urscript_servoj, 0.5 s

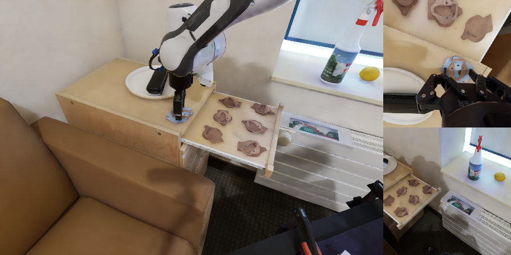R joints 17 56 10 -83 -12 138 -41, 635 302 8, -3 0 -100, -94 33 3, 72. Camera 45 432 492, 70 -21 -68, -24 -97 5
servoj([0.2945, 0.9834, 0.1815, -1.4548, -0.2102, 2.4142, -0.7177])
rq_move(48)

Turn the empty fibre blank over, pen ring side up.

servoj([0.2905, 0.9471, 0.1803, -1.4931, -0.2049, 2.4176, -0.7100])
